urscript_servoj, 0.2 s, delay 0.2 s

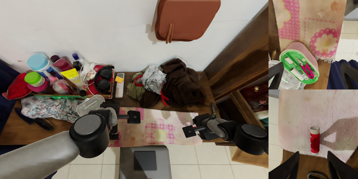R joints -47 70 -83 -125 -19 36 -50, 291 -214 52, -1 -1 -100, 97 23 -1, 45. L joints -54 74 -74 -140 -7 58 -58, 307 190 160, -1 2 -100, -100 -2 0, 89. Camera 230 101 630, 43 0 -90, 0 -100 0
servoj([-0.8159, 1.2261, -1.4455, -2.1772, -0.3342, 0.6270, -0.8740]) # right
rq_move(129) # right
servoj([-0.9462, 1.2888, -1.2966, -2.4514, -0.1158, 1.0070, -1.0174]) # left
rq_move(3) # left

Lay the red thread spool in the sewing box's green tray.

servoj([-0.8144, 1.2206, -1.4412, -2.1744, -0.3324, 0.6166, -0.8759]) # right
rq_move(125) # right
rq_move(4) # left
